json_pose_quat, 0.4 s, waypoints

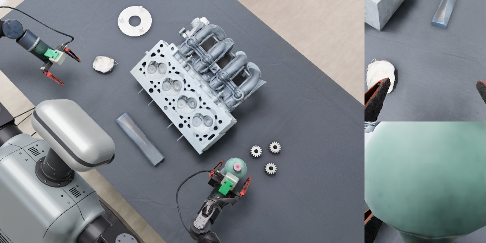R 406 -319 133, 94 14 -30, 15 -99 0, 94. L 274 349 131, 17 -73 -66, -97 -23 0, 94. Camera 153 -307 1424, 20 18 -96, 69 -73 1
{"right": {"position": [0.406, -0.319, 0.133], "rotation": [0.043, -0.805, -0.061, -0.588], "gripper": 0.094}, "left": {"position": [0.274, 0.349, 0.131], "rotation": [0.255, 0.714, -0.566, 0.323], "gripper": 0.094}}

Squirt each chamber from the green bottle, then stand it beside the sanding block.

{"right": {"position": [0.407, -0.316, 0.132], "rotation": [0.045, -0.806, -0.062, -0.587], "gripper": 0.039}, "left": {"gripper": 0.095}}
